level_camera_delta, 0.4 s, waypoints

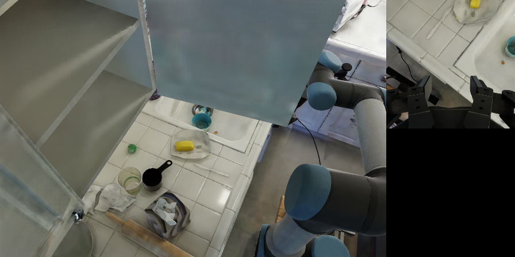R 289 1020 675, -42 90 -12, -21 3 98, 48. Camera 1263, 0 85 53, 100 0 0

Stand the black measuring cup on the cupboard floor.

R514557496503529501501
